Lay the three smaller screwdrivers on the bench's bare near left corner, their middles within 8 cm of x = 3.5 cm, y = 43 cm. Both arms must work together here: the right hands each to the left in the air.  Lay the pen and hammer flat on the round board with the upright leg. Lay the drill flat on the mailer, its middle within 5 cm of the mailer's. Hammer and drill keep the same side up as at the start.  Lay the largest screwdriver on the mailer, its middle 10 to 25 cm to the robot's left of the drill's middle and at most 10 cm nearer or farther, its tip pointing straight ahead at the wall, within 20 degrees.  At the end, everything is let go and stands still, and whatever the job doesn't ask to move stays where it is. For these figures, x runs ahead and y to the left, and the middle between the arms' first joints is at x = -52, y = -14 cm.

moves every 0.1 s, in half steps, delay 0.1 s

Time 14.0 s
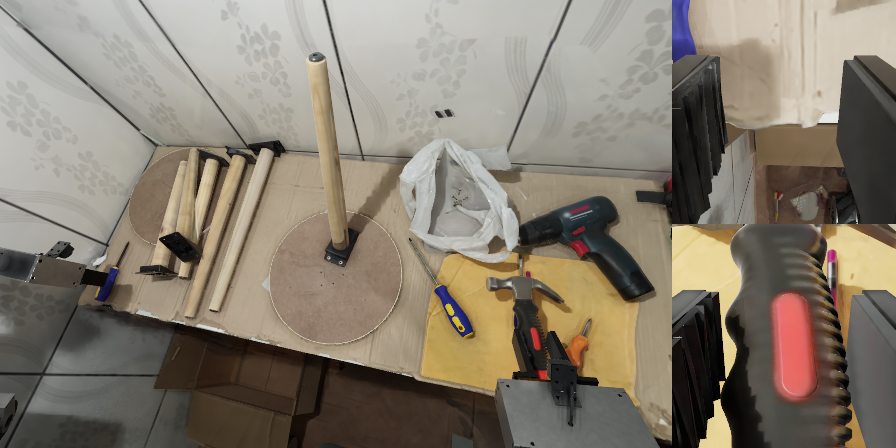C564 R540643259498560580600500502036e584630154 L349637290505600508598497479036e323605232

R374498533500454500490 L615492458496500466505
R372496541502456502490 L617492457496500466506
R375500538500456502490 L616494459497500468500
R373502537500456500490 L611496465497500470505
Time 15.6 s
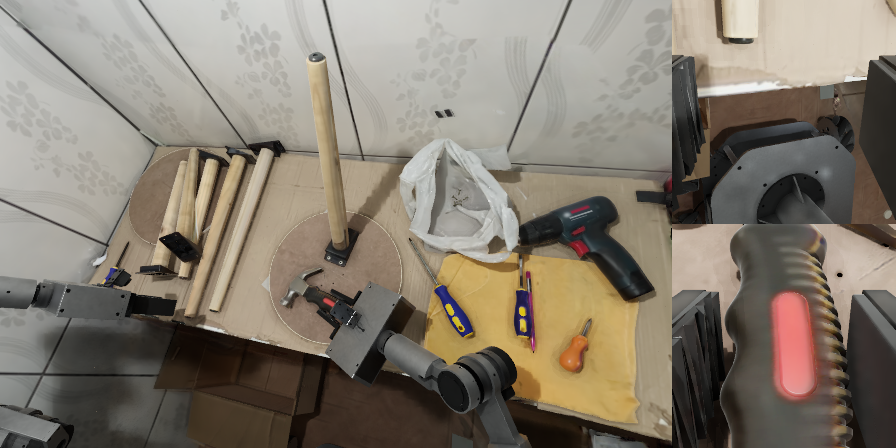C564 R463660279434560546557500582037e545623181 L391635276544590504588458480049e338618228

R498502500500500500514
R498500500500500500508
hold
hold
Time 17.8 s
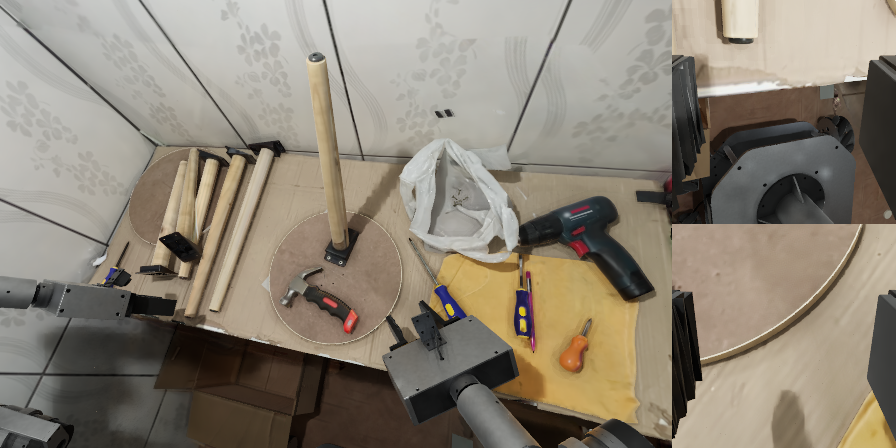C564 R504644269469575558594513533051e562625175 L391635276544590504588458480049e338618228

R617498474481550496500
R616500476481550496500e509492504
R617498474481552496500e506490507
R613500473479550499500
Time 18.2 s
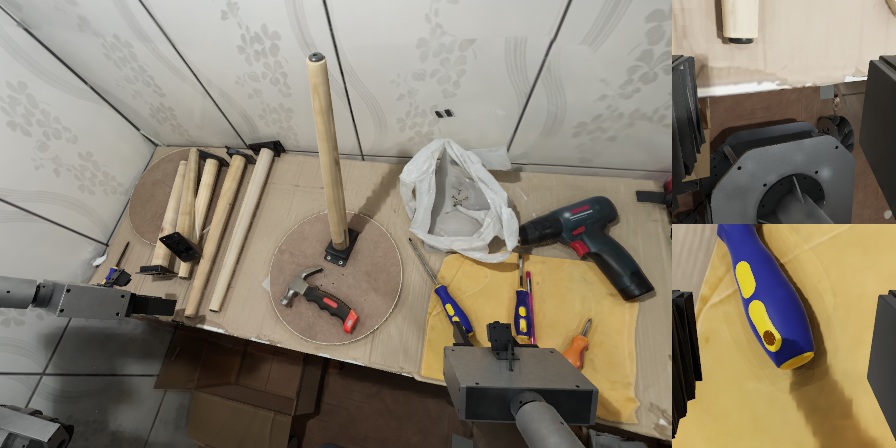C564 R533646261497586551598511487051e567623176 L391635276544590504588458480049e338618228

R615508474479548497500
R613514474481548496500
R601524477483544498500
R594534479483540498500
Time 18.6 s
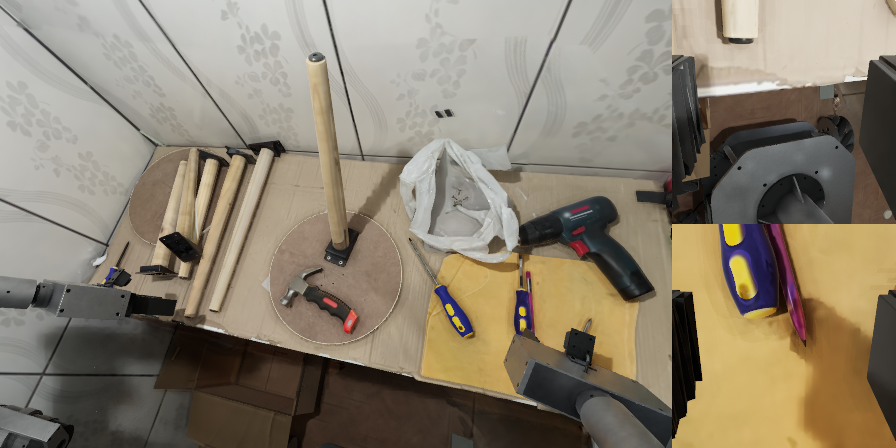C564 R555648256513592537589505455051e570620177 L391635276544590504588458480049e338618228

R564530484489528498500
R537520490494516499500
R515510495496506499500
R504502499
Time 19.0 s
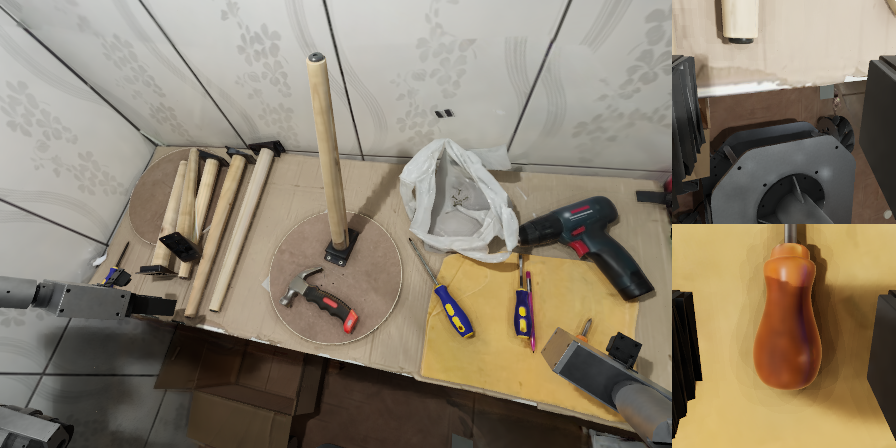C564 R567653253520594527580500439051e573619176 L391635276544590504588458480049e338618228

hold
hold
R494512491500502500500
R488522484
R489534488500502500500
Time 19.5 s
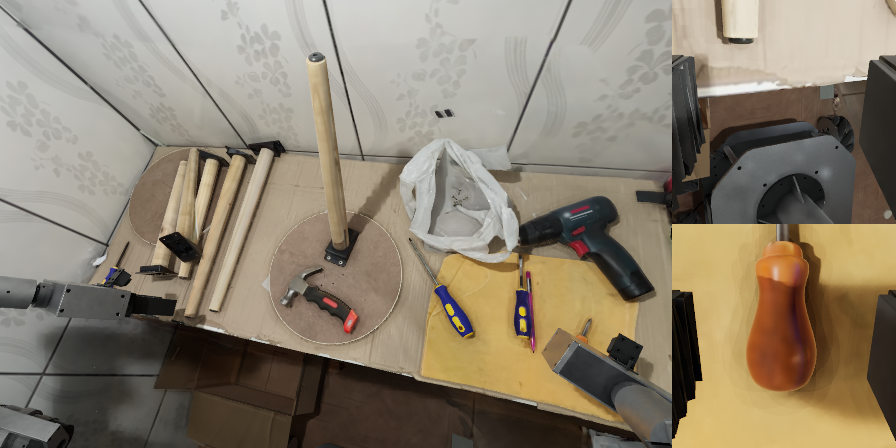C564 R566655252521594527579500438051e572620175 L391635276544590504588458480049e338618228

R494540491
R497536495
R499530496
R500520498
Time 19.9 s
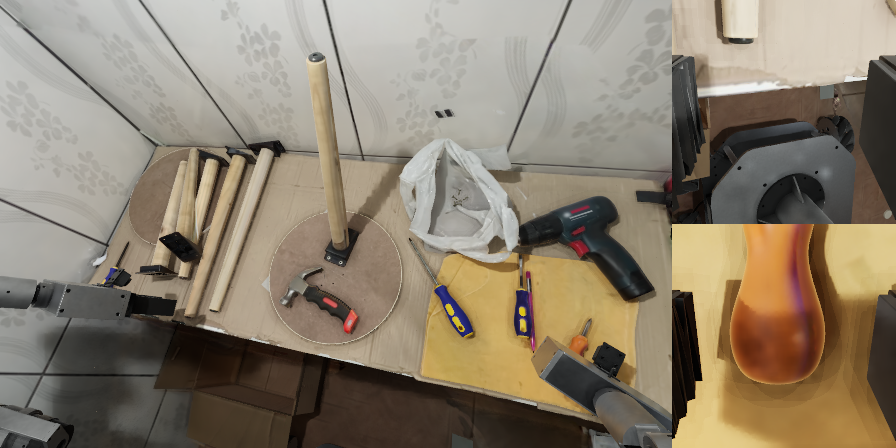C564 R565662251521594527578500438051e572624172 L391635276544590504588458480049e338618228

R502514500
R500508500500500500460
R500502498500500500460
R500500500500502500472
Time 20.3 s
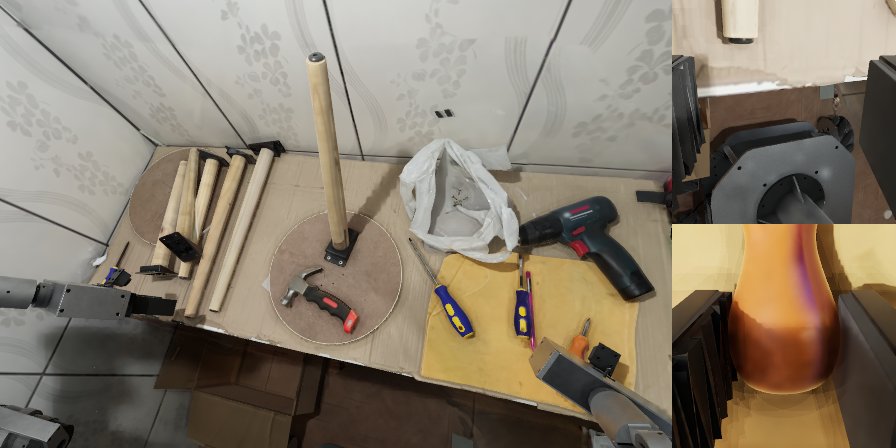C564 R565664251521594527578500438030e572625171 L391635276544590504588458480049e338618228

R500500500500502500472
R500500500500500500472
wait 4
R500480500 L510500498500500498500
R500458500 L520498498499500494500
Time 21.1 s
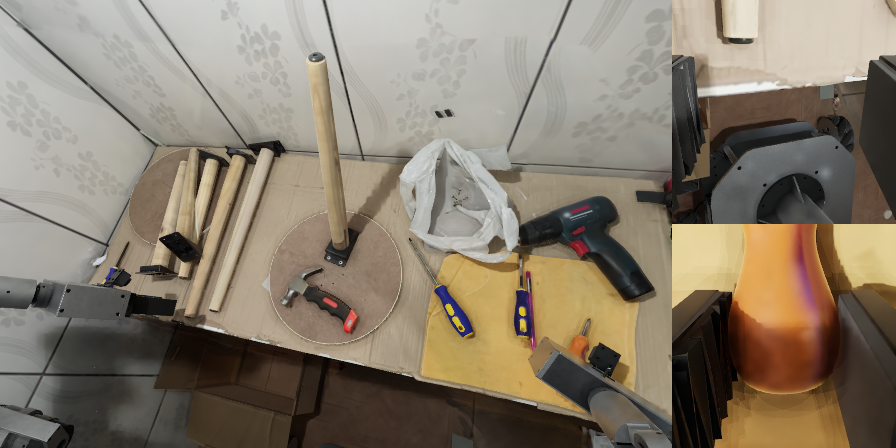C564 R565664250521594526578500437030e571624172 L391635276544590504588457480049e338618228

R484422504503498503490 L536498498498500490500
R471394507505496505490 L551498497497500486500
R431418513511494514490 L556498494497500486500
R393452516515490523490 L556496494497500486500
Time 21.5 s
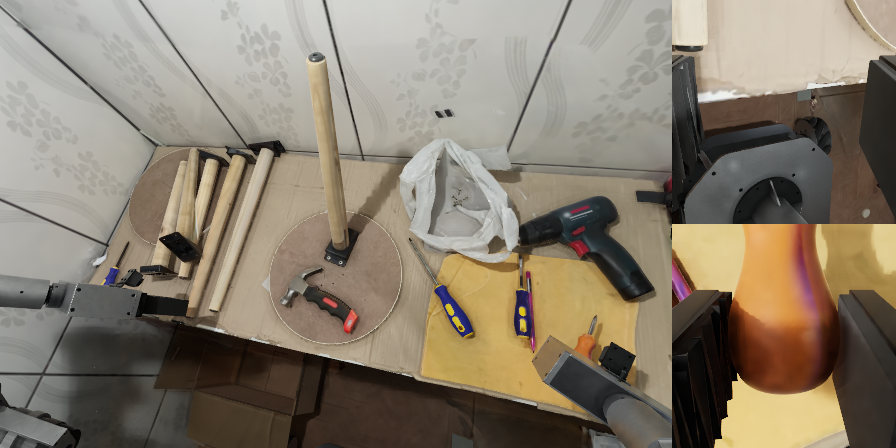C564 R558645252516594531579507439030e569620177 L400635275552585502584449481049e342620227

R380480513514488526490 L556496494497500486500
R378492513514488526490 L556498494497500486500
R377494511514488526490 L554498494497500486500
R376494512516488527490 L556496494497500486500
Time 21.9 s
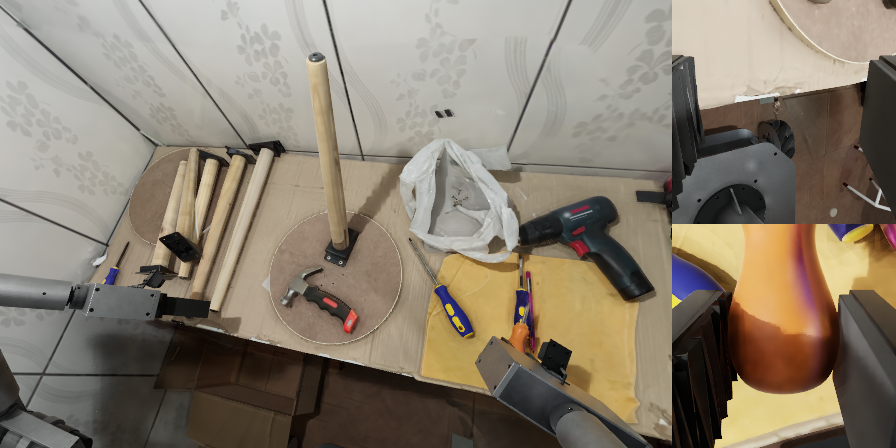C564 R532642255494591541581528448030e559623178 L413635274561579501578440483049e347622226

R373494510516488527490e438532481 L556496495497500486500
R377496509514488526490e438530479 L554498496497500486500
R373494510514488528490 L556498494496500484500
R375496508514488528490 L556496494497500486500
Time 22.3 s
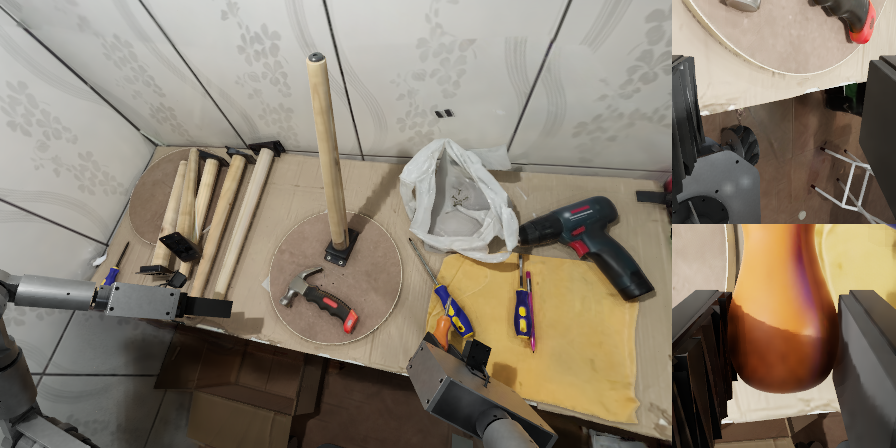C564 R504641258473582551577550461030e547629174 L425633273570572499571431485049e352625223

R375496508514488528490 L556498494497500486500
R377496509514488526490 L554498494497500486500
R375494510516488525490 L554498494497500486500
R377496507514488526490 L556496494499500486500
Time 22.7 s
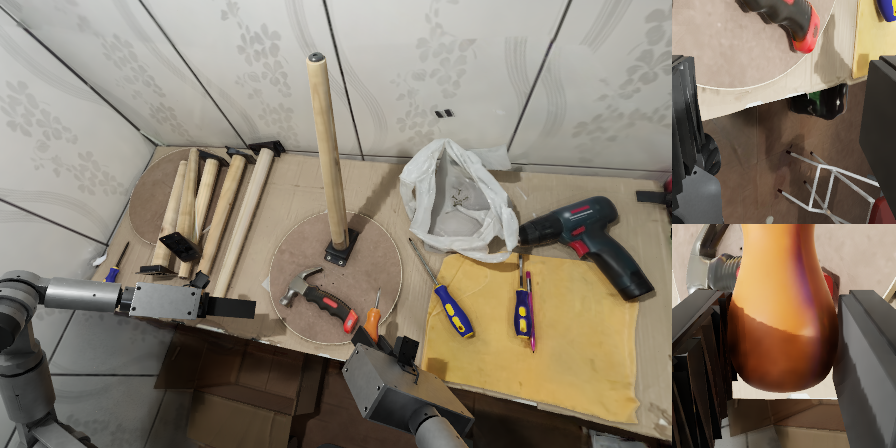C564 R478639261453567557567569474030e537633169 L437633272577564498564424487049e358627221

R382496506512488524490 L552496494497500486500
R393496506511488522490e481506490 L548498493497500488500
R429500504507492515490e502502500 L532498495498500492500
R459502501506496507490 L520500496499500494500
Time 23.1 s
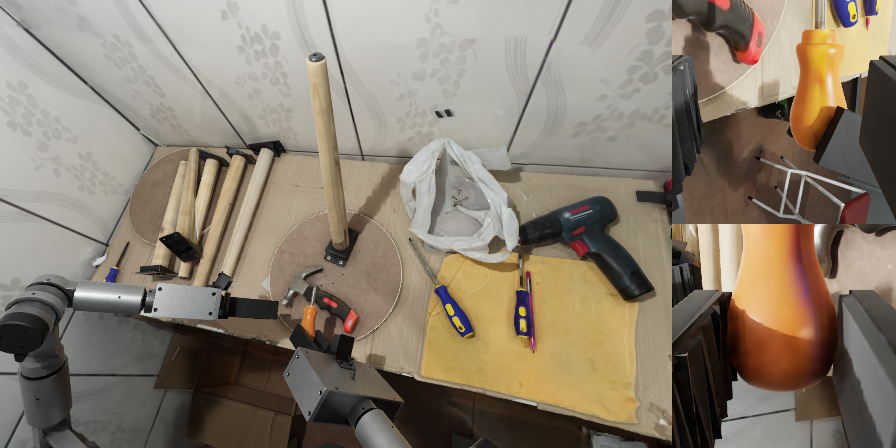C564 R455639261438554557557581486030e531635165 L447632270582557497557418489049e362628219

R480498502 L510500500
hold
hold
hold
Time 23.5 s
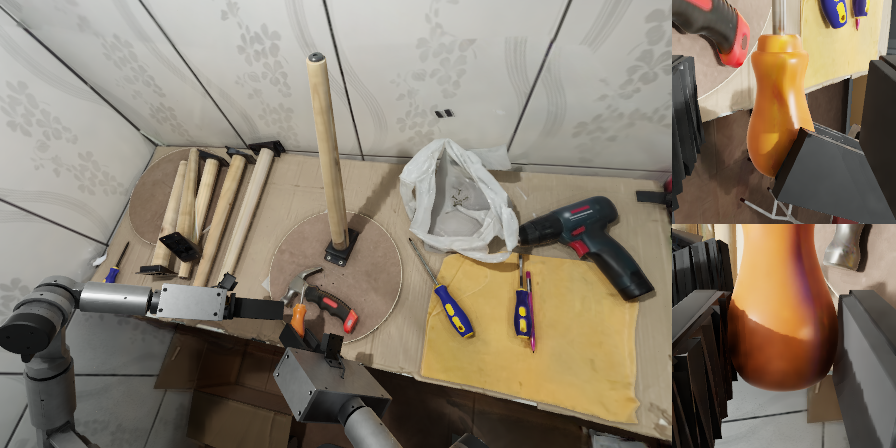C564 R453638263437552558556582487030e531636165 L448632271583556498555418489049e363628218

L511508502
L521516503498498500500
L531522503
L542528503496498501500
L533522501
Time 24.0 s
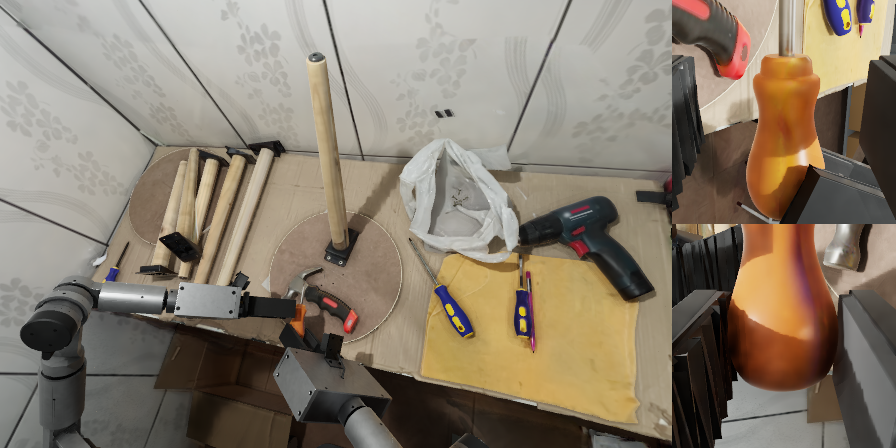C564 R453638263437552558556582487030e531636165 L454637272583556498556418491049e365628217

L521514501e493496506
L511506502500500500460e485496507
L500504500500500502460
L500500500500500500476
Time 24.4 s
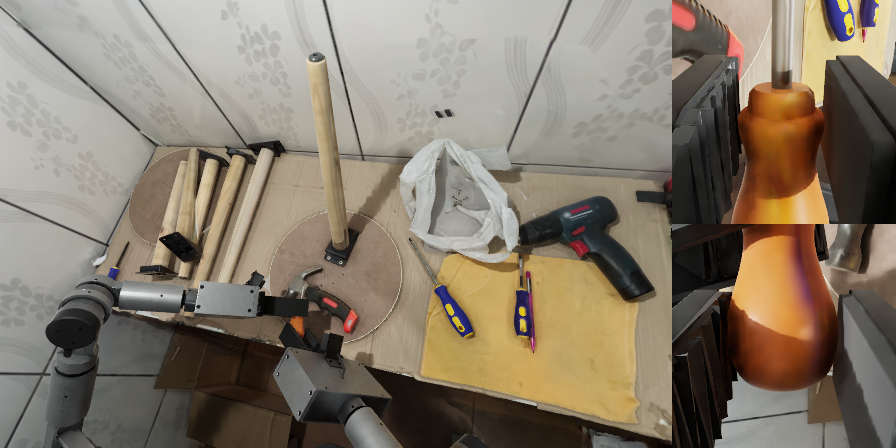C564 R453638263437551559556582487030e531636165 L457638272583556498556418491023e365627218

L500500500500500500479
L500500500500500500479
L500500500500500500479
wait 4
R500500500500500500514
R500500500500500500513
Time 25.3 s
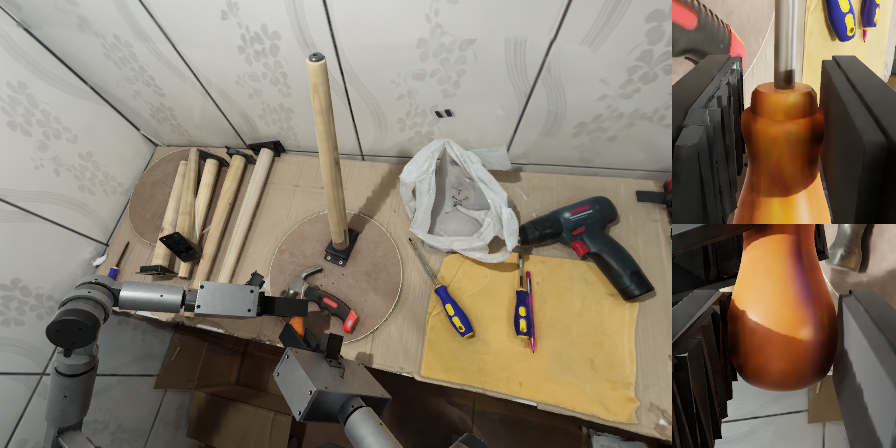C564 R453638263437551558556582487035e531636165 L457638272582557498556418491022e365627218

R500500500500500500506
hold
hold
hold
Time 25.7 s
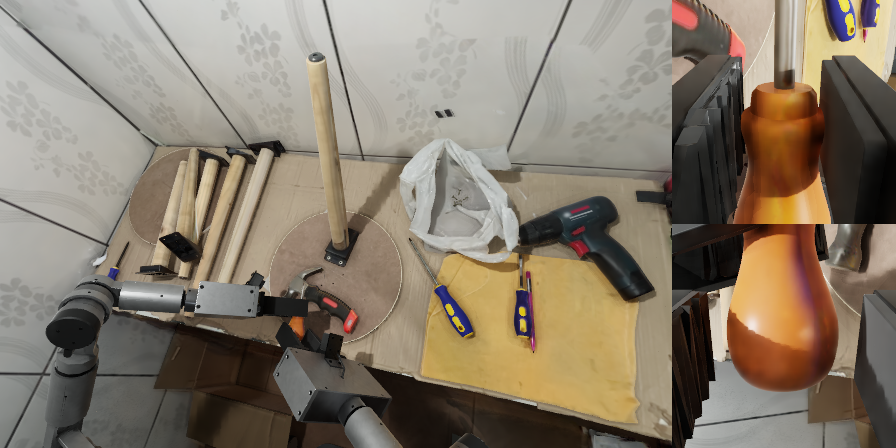C564 R453638263437552558556582487043e532636165 L457638272582557498556418491022e364627219

hold
R515490486 L482488500
R529478473 L464480502500500502490
R568476472496500491500 L425480511503500512490
R604478479494500483500e572488527 L390484514502500520490
R619494502494500475500e577474540 L381490519503500524490
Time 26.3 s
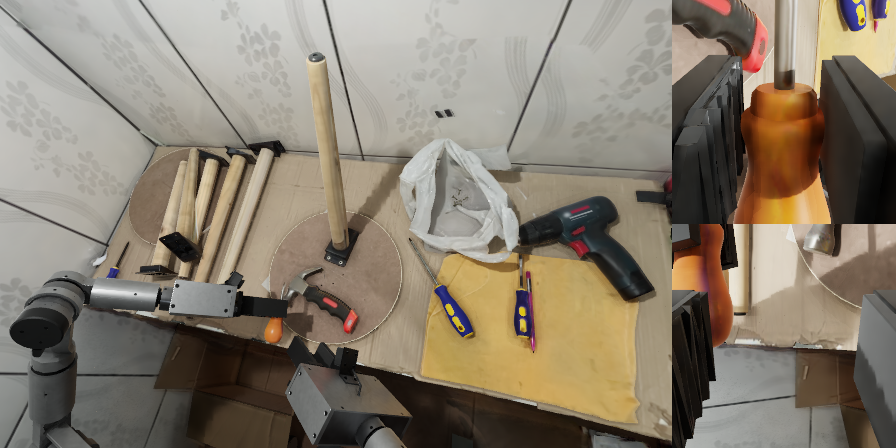C564 R463634257439556556560579486043e536635166 L446635272579561497561421490022e360626221

R628514520492498465500 L377496519506500527490
R625516527490498465500 L379500519506502527490
R629514528490498465500 L377500519505502530490
R627516527490498463500 L378498521505500530490
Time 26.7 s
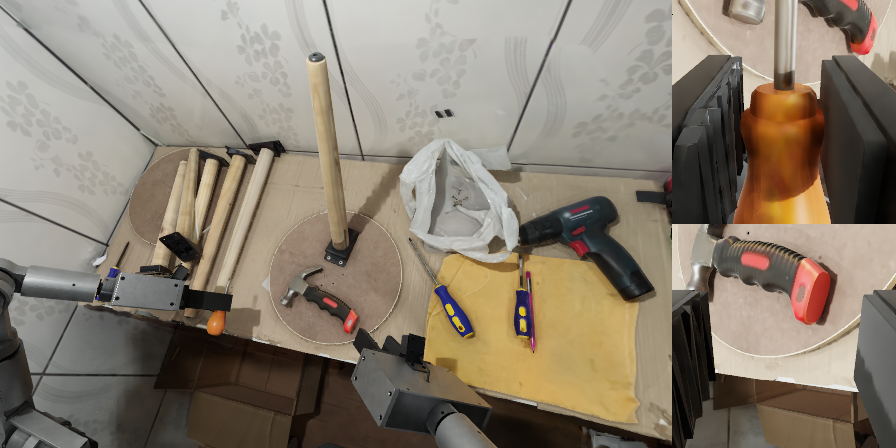C564 R494638261457575550579558482043e552627175 L415635276562579499578439487022e347620227

R625516525490498463500 L380498523505502530490
R627516527490498465500 L380500523505502530490
R629516526490498465500 L378498523507500529490
R627520525490498463500e523464521 L381500525505502530490
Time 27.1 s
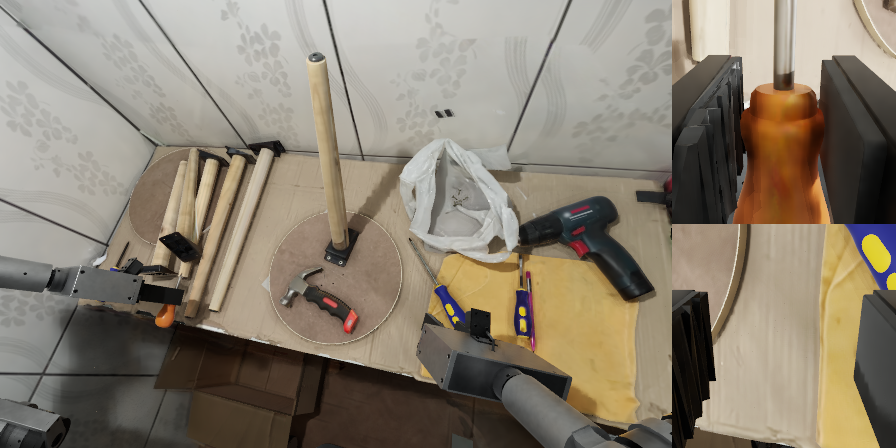C564 R521642266478588542592533480043e562618182 L389635281543590501589458483022e336613231

R624526523490498463500e516470517 L381500527505502530490
R609534520489500468500 L380508531505500530490
R600540518491500469500 L380518533505500530490
R569532513493498479500 L383532537505502532490
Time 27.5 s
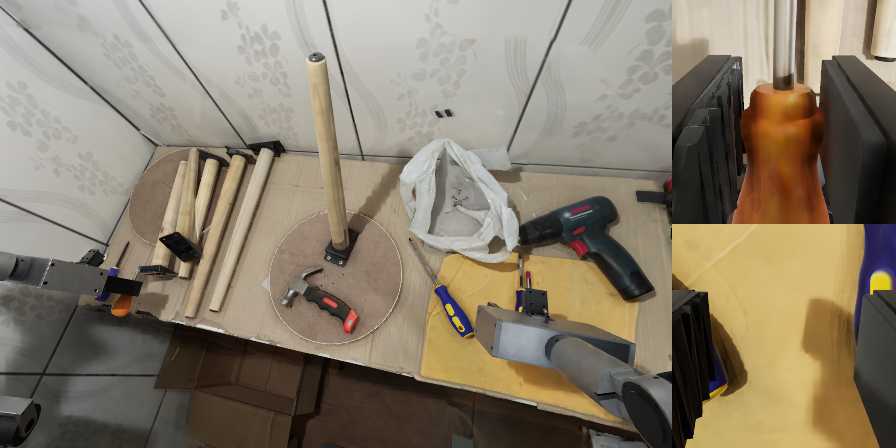C564 R545650270501594535598506480043e566612185 L364636287522598504596480480022e326607233

R541522507495500489500 L388540540505502532490
R517510504 L399546535502500528490
R504504501e487508499 L409548533502500526490
Re485508499 L437536522502500518490
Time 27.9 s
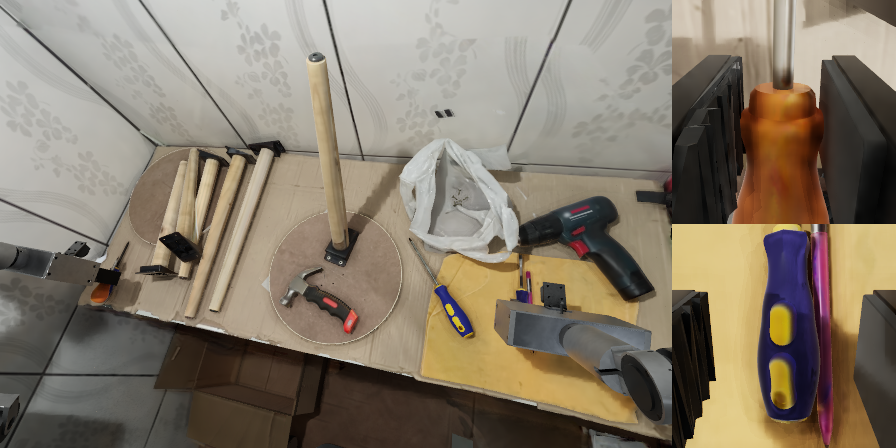C564 R552652272507594533598500479043e567611185 L342646296500600507598501478022e320604232

R496500499 L462524513502500510490
L483512506
L496502501
hold
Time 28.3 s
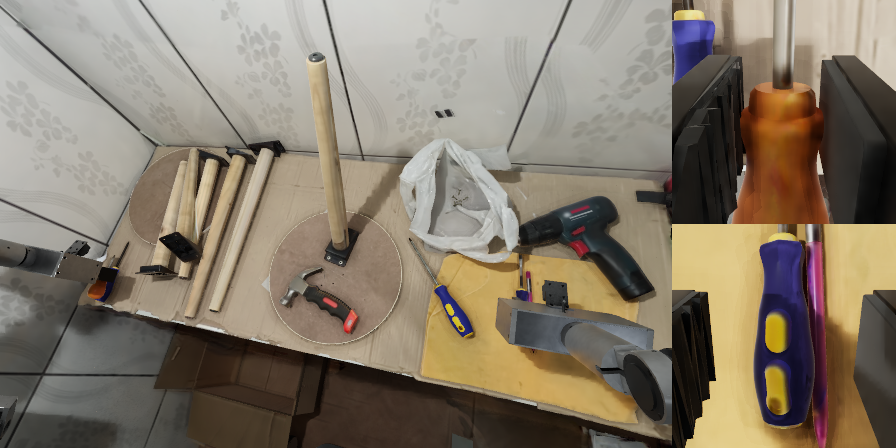C564 R551652271506594533598501480043e566612185 L338649297496600508597505478022e319604231

hold
R495514489500498500500 L504514507
R491530477 L505528515
R496542480 L505546513
R498542490500498500500 L503556512
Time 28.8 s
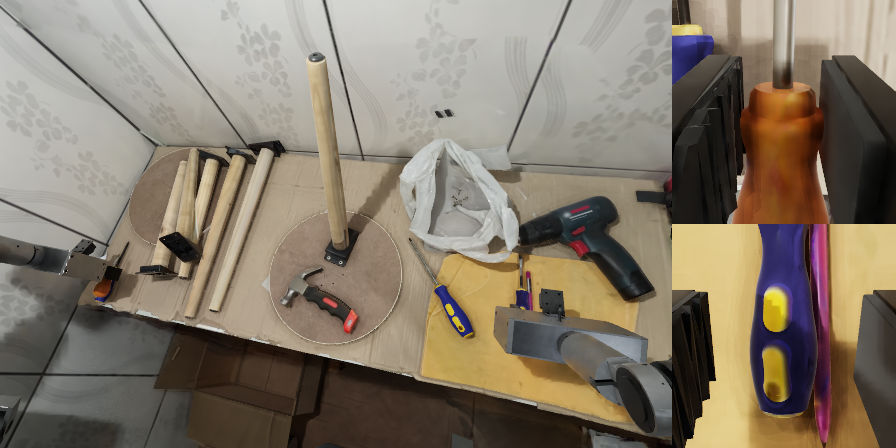C564 R551656269506594533598500481043e566615183 L338653300496600508598506479022e319605231

R499532494 L502544508
R499520496 L498530500
R494510499500504500494 L498520498
R486504503500508500494e474506504 L498514498
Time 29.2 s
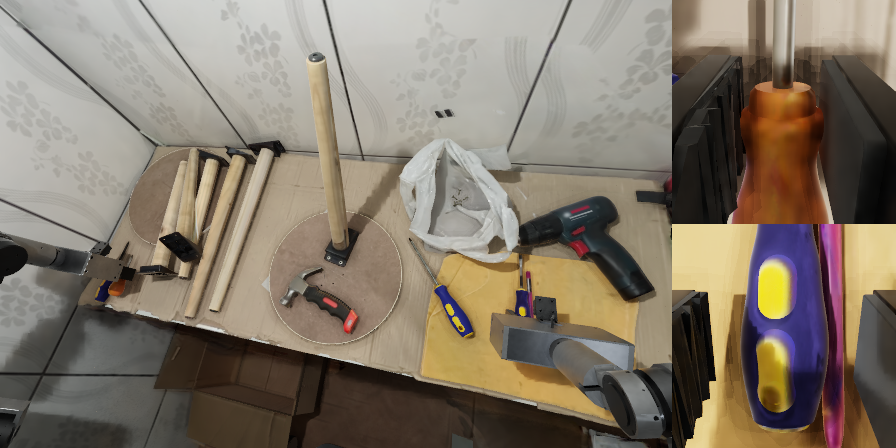C564 R550662268506594533598501480039e565618181 L338662301496600508598506479022e321607230

R484502504500508500500e468506505 L500506500498500500514
R482502502500508500500 L500502500498500500509
R490508502500506500500
R494514501
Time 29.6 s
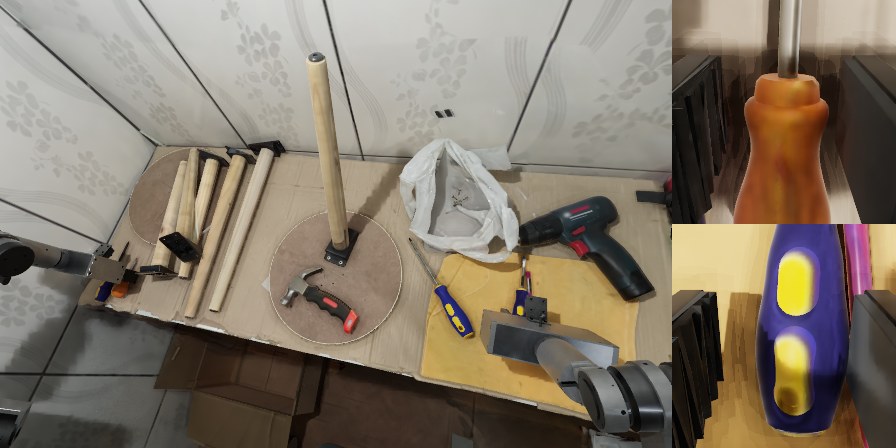C564 R547663269509594533597500475038e561619181 L337664300495600507598506479032e321608230

R498508500500502500463
R500502498500502500463
R500500500500500500474
R500500500500500500474
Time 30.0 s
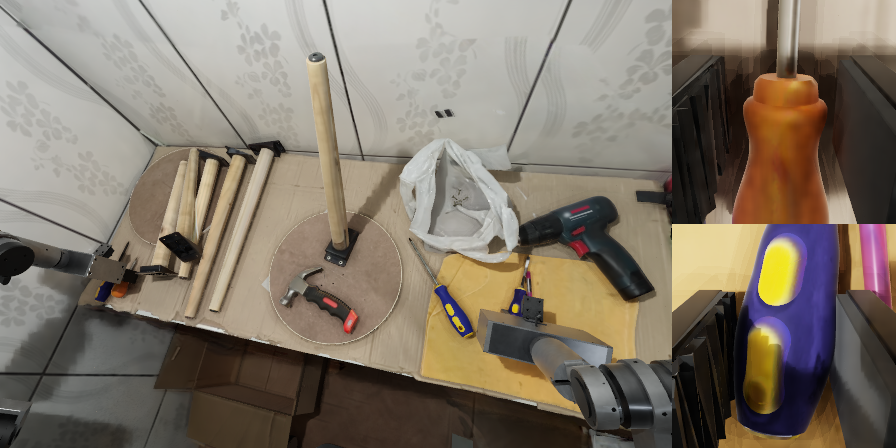C564 R547664269509594533597500474028e561620181 L337664300495600507598506479032e321607230

R500500500500500500474
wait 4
R500478500 L502478498
R500458500 L503456493
R485426487503500505490 L510416490
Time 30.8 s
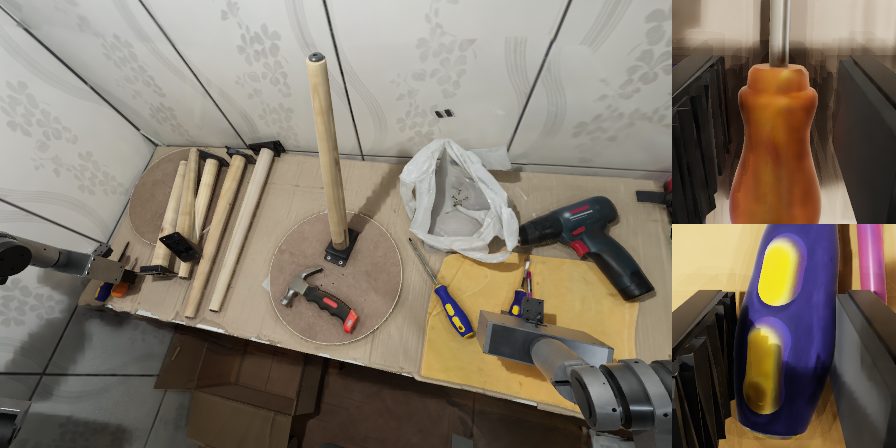C564 R546662268509594532597500474028e561619181 L338661300495600506597506478032e321607231

R473404473504498509490 L515388484502500498500
R446430451508496519490 L550406468501500485500
R421458430512496528490 L584432452499498476500
R403478436511494532490 L605462446495500470504
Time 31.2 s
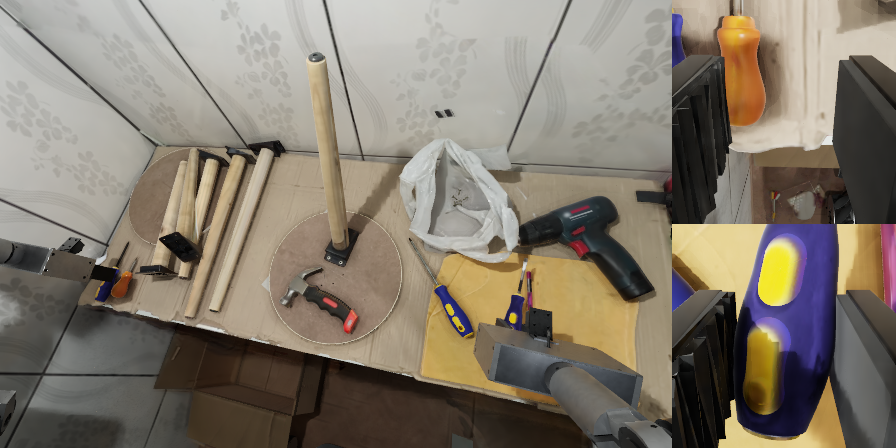C564 R535645258495592538596515477028e560620180 L348639292504600506598497479032e323603233

R391484455512494534490e458550460 L616482449497500468500
R383486481514494534490e443544468 L623490454494500466500
R377490501514496534490 L624490460494500464500
R377494511511496532490 L626492467494500466505
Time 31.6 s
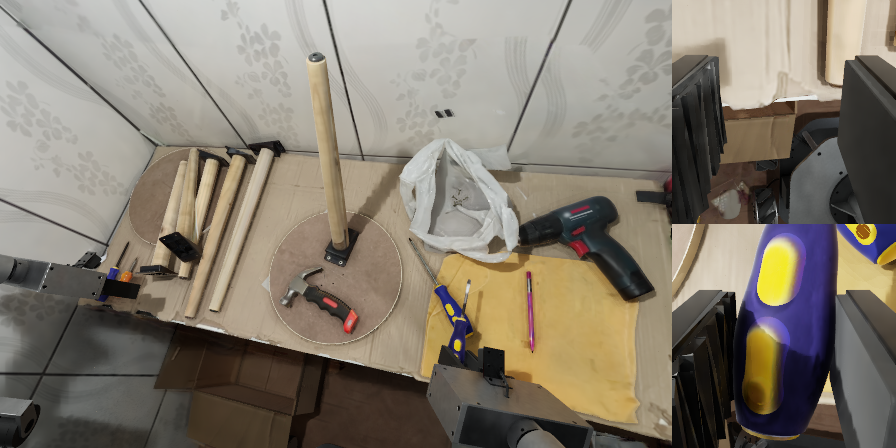C564 R514641253474585546591538483028e553629174 L370636283526597503595475480035e329609233

R378496515511494530490 L628494475494500466505
R377496518511494532490 L631492479494500466500
R376494516511494530490 L625494480494500466500
R376496516511494530490 L631494479494500466505
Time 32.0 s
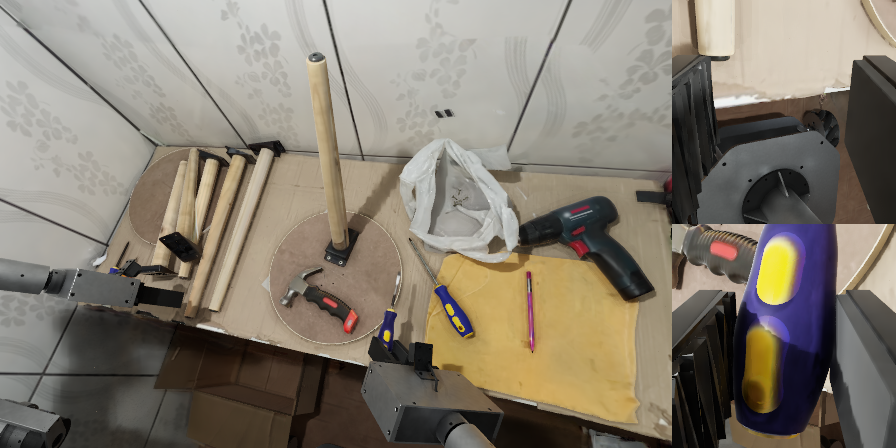C564 R484639258451569553578562492028e539634167 L402634278553585499583448482040e341616230

R380496515511494530490 L627494480493498469505
R389498515508494527490 L627494480494500466500
R397494515510496524490e481504490 L627494480494500466500
R428496508506498517490e504502499 L619494481493500471505
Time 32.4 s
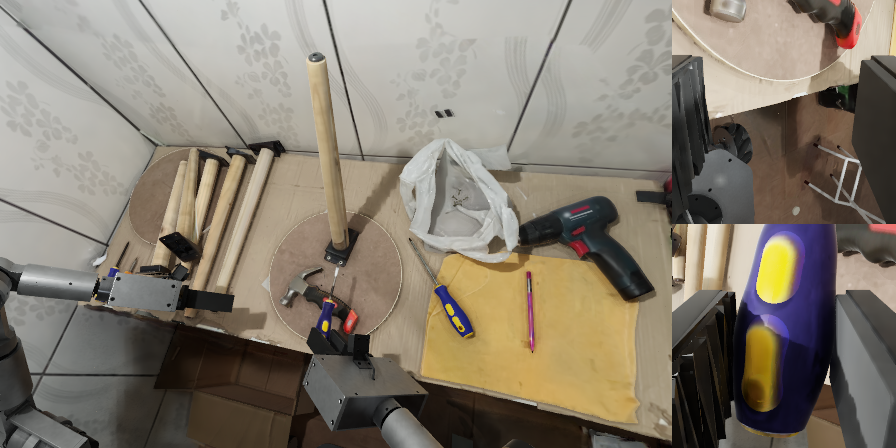C564 R462638262437554556564577499028e530636163 L427632275571571497569430485044e351622226

R456502504502496510490 L611494481494500473505
R482500504 L577496487496500480500
R496500499 L547500489498500490500
Re520500506 L520500496
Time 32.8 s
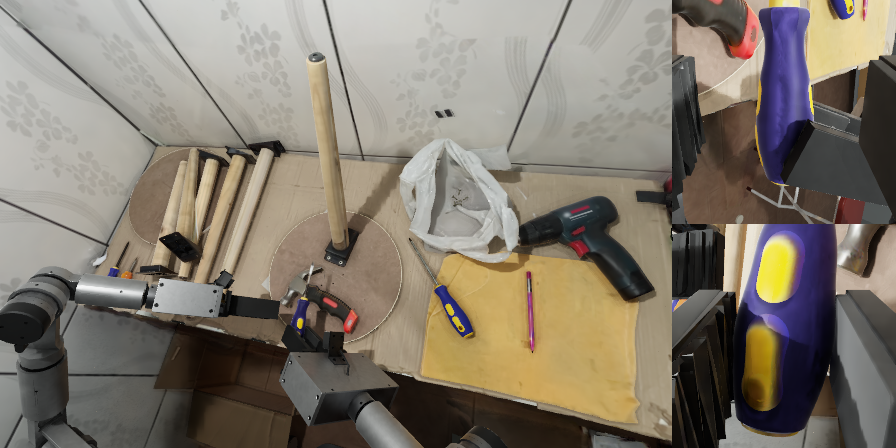C564 R454638263433548556559581501028e530636163 L447631271582557495556418488049e360626221

Re520500506
hold
hold
hold
